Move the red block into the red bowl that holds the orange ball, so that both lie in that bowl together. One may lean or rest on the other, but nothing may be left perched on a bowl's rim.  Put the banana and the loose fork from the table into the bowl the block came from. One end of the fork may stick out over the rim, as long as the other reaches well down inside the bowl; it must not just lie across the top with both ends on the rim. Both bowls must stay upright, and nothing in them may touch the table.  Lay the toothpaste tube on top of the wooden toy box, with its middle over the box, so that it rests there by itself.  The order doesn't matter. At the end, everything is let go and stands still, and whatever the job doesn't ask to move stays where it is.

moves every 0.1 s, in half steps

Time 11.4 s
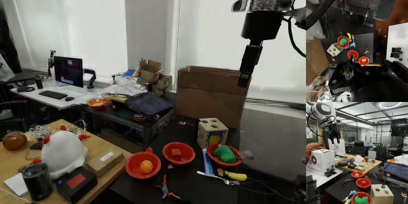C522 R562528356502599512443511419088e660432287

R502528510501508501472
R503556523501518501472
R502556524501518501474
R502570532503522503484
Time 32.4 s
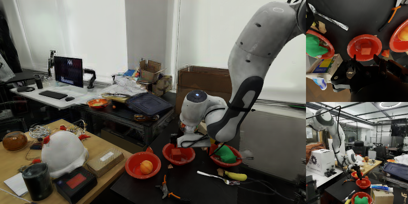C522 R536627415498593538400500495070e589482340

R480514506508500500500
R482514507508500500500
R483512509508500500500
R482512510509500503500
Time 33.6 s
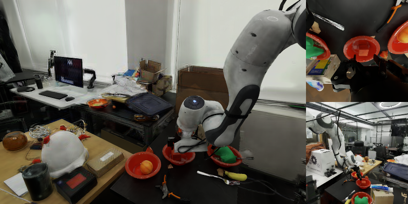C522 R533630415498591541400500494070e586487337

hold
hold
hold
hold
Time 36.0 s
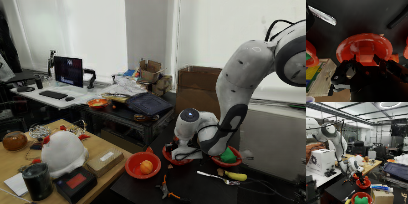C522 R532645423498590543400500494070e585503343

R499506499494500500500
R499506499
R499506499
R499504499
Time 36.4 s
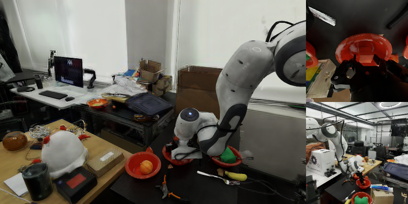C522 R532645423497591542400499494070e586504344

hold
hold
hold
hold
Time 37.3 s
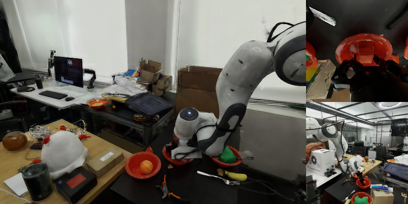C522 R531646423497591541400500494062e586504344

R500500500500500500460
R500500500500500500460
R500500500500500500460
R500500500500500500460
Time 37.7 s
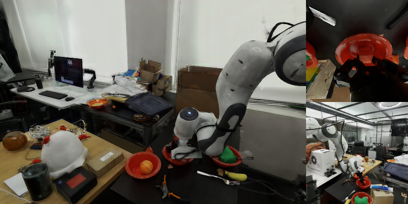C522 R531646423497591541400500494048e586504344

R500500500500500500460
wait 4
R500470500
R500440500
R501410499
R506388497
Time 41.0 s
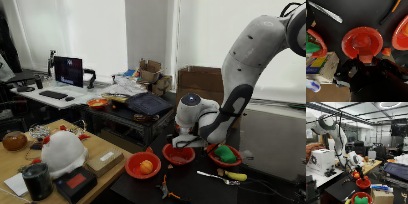C522 R532631422498592540400500494048e588490343

R496500504
R496500504
R497500503
hold
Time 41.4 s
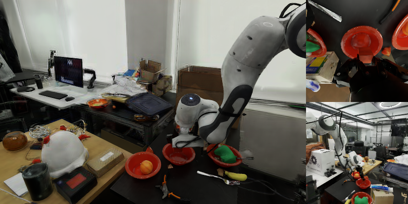C522 R532631423498591540400500494048e588490343

hold
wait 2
R477484492501486501490
R456468482503472503490
R433458474504460504490
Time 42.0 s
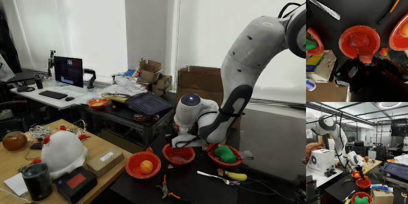C522 R529630423495591541401500489048e588490343

R423450467503454506490
R443456473500466503490
R440460470500464503490
R433462466501460504490
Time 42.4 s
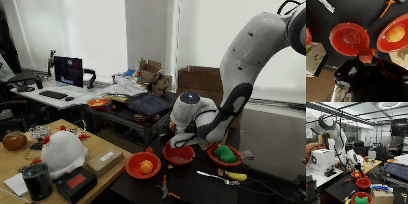C522 R518625419484590542406499467048e588489342

R446468473499466504490
R440472470499464504490
R432474470500460506490
R444476477500468506490
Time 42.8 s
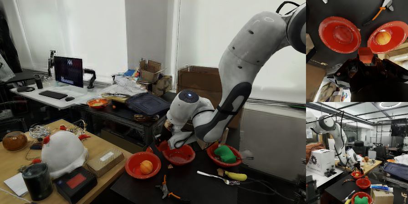C522 R508622414476589539413498451048e588490343

R434482476500464506490
R425488472500458506490
R437492479500466506490
R429496479502464507490
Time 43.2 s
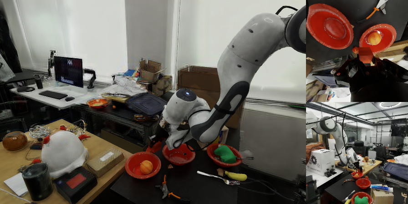C522 R499620410469588535423498436048e590491346

R420498479502460507490
R432500481500466508490
R425504480500464508490
R420510482503460508490
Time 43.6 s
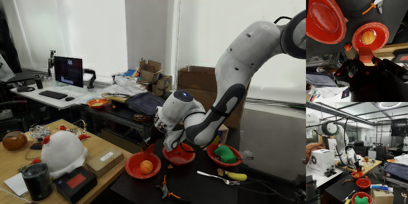C522 R490621406461587529436497423048e591496349

R433508486502468507490
R436528488503468506490
R439544491503466506490
R450538497501474504490
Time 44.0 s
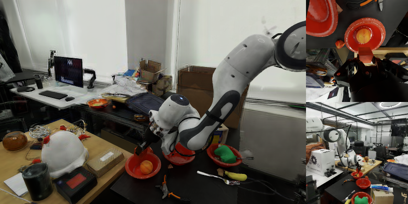C522 R483624402455586523449497414048e593504353

R465548505501484504490
R478548512501494504490
R483540512
R483534506
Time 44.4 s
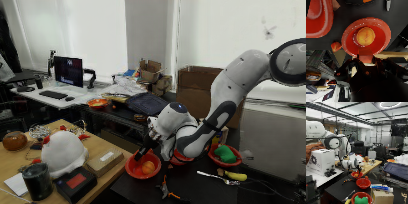C522 R481633402453586521454496411047e594514355

R485528505
R484522502
R482510502
R483506500
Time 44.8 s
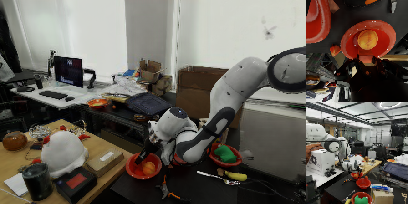C522 R481639402453586521454497411047e594520354

R483502500
R486504500
R486502500
R489502500
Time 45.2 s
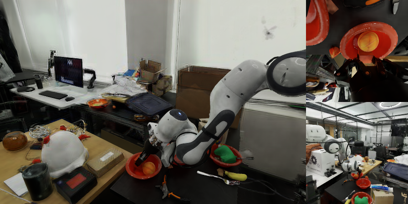C522 R481640402453586521454497411047e594522354

R489504500
R486500500
R486496500
R489496500
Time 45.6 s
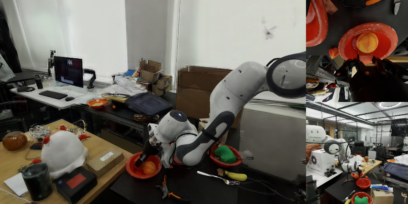C522 R481642402453586521454496411047e594523354

R489494500
R489494500
R489494500
R489494500
R490494502
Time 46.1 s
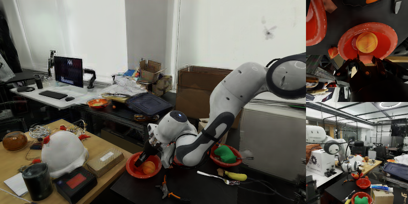C522 R481641402452585521455497411047e594523354

R493494502
R496496501
hold
hold
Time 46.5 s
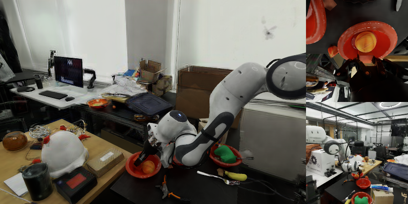C522 R480641402452585521455497411047e594524354

hold
hold
hold
hold
hold
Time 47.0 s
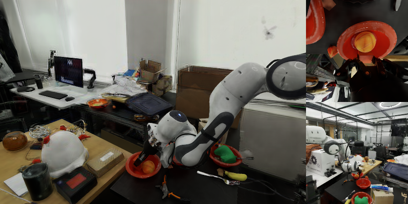C522 R480641402452585521455496411047e594524353

R501500499500500500514
R501500499500500500514
R501500499500500500514
R501500499500500500509
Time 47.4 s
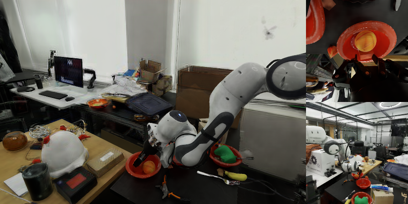C522 R480641402451585521455496411061e594524353

hold
hold
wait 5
R515472495
R528444491500500497500
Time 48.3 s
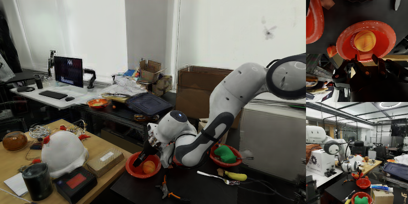C522 R479640402450584520456495411061e594522354

R558434489497500492500
R585430487495500485500
R606432483493500479500
R596448484494502480500
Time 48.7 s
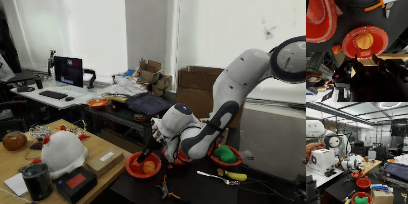C522 R486633401453586519456496410061e595511356

R606464480494500480474
R614478477493500479474
R623484474492500476476
R604484478494500480487
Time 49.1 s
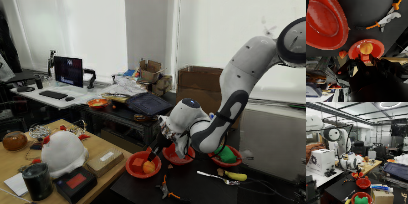C522 R498632399459590516455495411037e599501358

R606484480495500479500
R609484480495498479500
R616486478495498476500
R599484481497498480500
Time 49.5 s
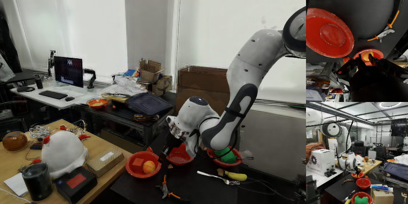C522 R509632397464592513454495411035e602495360

R603484483497496480500
R607484481497496477500
R616486481495494476500
R597482483498494479500
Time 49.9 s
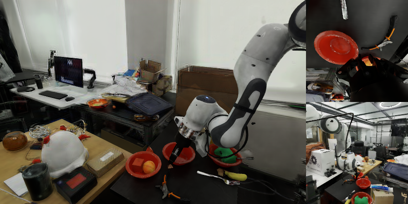C522 R523633396471595511454496411035e607489361

R599480481497494480500
R601480478495494479500
R610482475495494476500
R590482479497496480500
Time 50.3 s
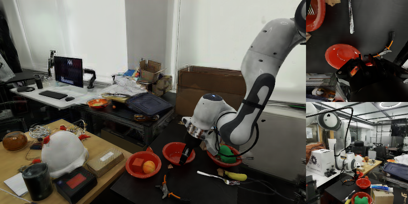C522 R535633395478597508454497411035e611484362

R593480478495496482500
R597480477494494480500
R608482477494494477500
R592480480495494482500
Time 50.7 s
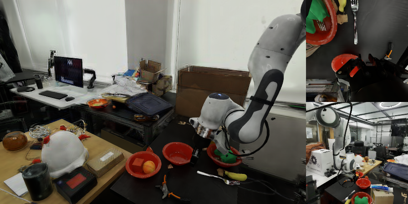C522 R547634393484599505454497411035e615481363

R593480478495494482500
R592480477495494482500
R592480477495494482500
R586478480497494483500
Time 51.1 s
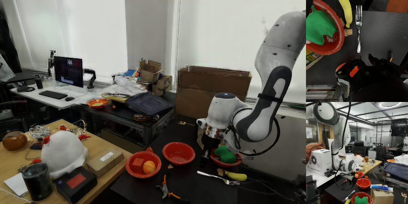C522 R557635391489599502454497411035e619478364

R565478485498494484500
R558478486500494486500
R551478488498494487500
R549480489498494487500
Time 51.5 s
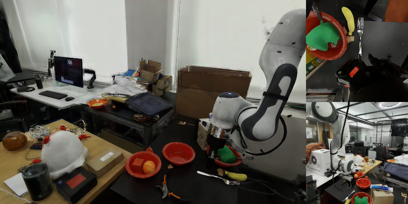C522 R565634389494600500454498411035e621475364

R547480492500496489500
R542480494500496489500
R538480492500496489500
R538480492501494490500
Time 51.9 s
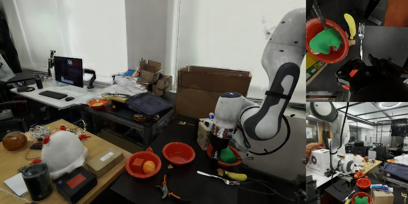C522 R568635389496600500454498411035e623475364

R539480494501494490500
R537480494500494492500
R531480497500494492500
R527480498501494493500
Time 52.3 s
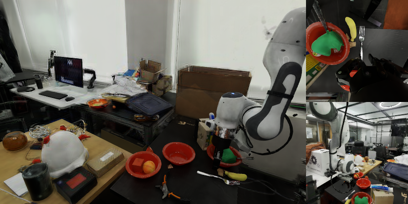C522 R571635388497600499455498411035e623474364

R521480498501496493500
R517480497501496493500
R517480497501496493500
R514480497503496494500
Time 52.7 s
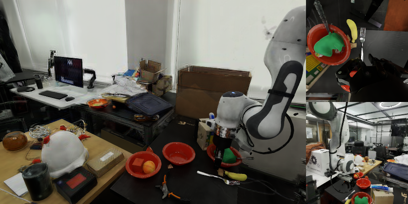C522 R572634389499600499455499411035e624473363

R508484497
R506492497
hold
hold
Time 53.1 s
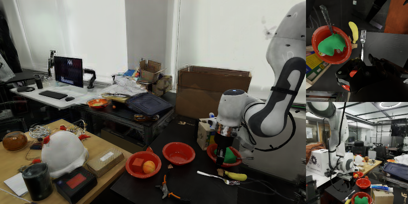C522 R574631388500600500457500410035e624470362

R497504500
R496504501
R496504501
R496504501
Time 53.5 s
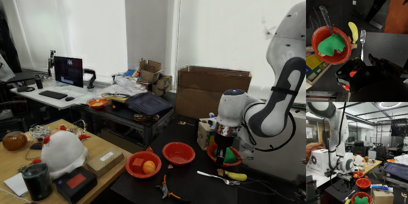C522 R574631388501600500456500410035e624470362

R496504501
R496504501
R496504501
R497504503
R497504503
R497504503
R497504503
R497506503
R499506501
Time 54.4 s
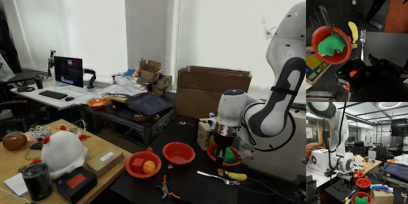C522 R573632388500600500456500410035e624471362

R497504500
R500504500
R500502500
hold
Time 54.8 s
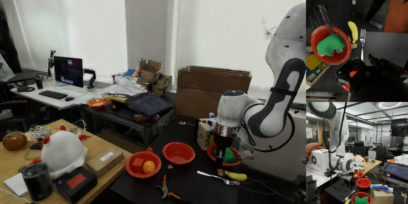C522 R573632388500600500456500410035e624472363

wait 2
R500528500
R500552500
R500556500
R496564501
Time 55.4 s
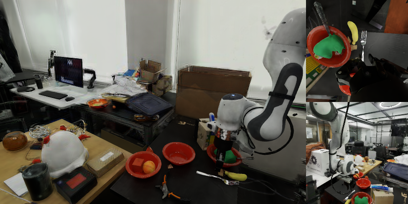C522 R574637388501600499456500410035e623475364

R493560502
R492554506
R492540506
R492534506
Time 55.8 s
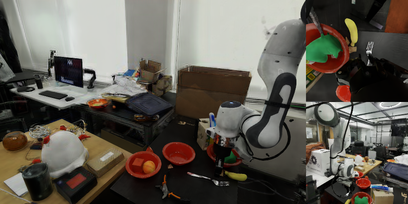C522 R574645387501600499456499410035e620481366

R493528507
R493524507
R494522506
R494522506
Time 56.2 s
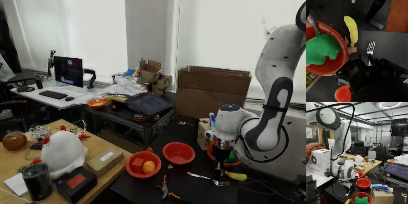C522 R574648388501600499456499410035e618484367

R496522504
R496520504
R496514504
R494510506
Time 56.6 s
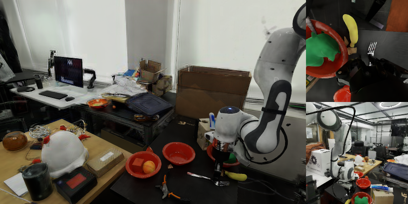C522 R574650388501600499456499410035e617486367

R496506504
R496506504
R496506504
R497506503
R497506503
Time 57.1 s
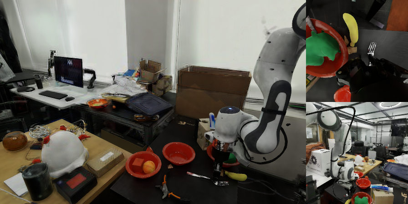C522 R573650388500600500456500410035e617486366

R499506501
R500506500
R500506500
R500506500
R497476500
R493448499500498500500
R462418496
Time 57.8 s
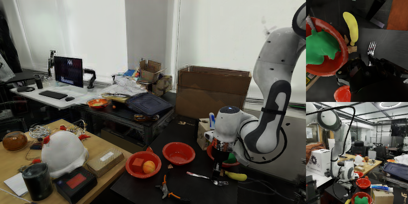C522 R572649388499600500457500410035e616485366

R433394494
R432422490499496496500
R443458487497496494500
R471486486497496494500
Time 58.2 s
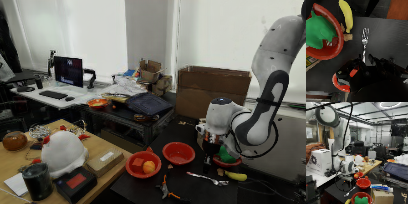C522 R560640388498600501457500410035e616481364

R493518490497496494500
R504532493496498496500
R508536497496498496500
R507536501
